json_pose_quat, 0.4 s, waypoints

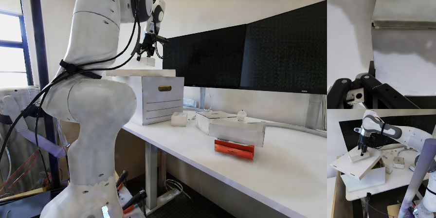R 415 530 363, -15 38 -91, -93 -36 0, 77. Camera -60 -428 253, 54 82 -19, 83 -55 0
{"arm": {"position": [0.415, 0.530, 0.363], "rotation": [0.117, -0.805, 0.556, 0.171], "gripper": 0.077}}

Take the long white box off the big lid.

{"arm": {"position": [0.405, 0.458, 0.393], "rotation": [0.117, -0.806, 0.555, 0.171]}}
